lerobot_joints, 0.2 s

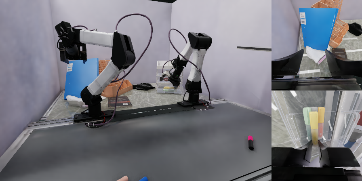R joints -13 82 43 -26 -12 -71, 300 -367 54, 45 11 -88, 80 -49 35, 22. L joints 48 42 51 -37 49 22, 229 390 281, 95 -7 -30, -7 -100 0, 86. Camera -677 316 307, 92 -31 -24, -32 -95 0
{"right_j1.pos": -12.7, "right_j2.pos": 82.2, "right_j3.pos": 42.9, "right_j4.pos": -26.4, "right_j5.pos": -11.8, "right_j6.pos": -71.4, "right_grip.pos": 26, "left_j1.pos": 47.7, "left_j2.pos": 42.3, "left_j3.pos": 51.3, "left_j4.pos": -36.9, "left_j5.pos": 48.6, "left_j6.pos": 21.7, "left_grip.pos": 99}

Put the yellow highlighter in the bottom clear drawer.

{"right_j1.pos": -13.1, "right_j2.pos": 83.7, "right_j3.pos": 42.4, "right_j4.pos": -20.4, "right_j5.pos": -13.8, "right_j6.pos": -73.1, "right_grip.pos": 0, "left_j1.pos": 47.7, "left_j2.pos": 42.3, "left_j3.pos": 51.3, "left_j4.pos": -36.9, "left_j5.pos": 48.6, "left_j6.pos": 21.7, "left_grip.pos": 100}
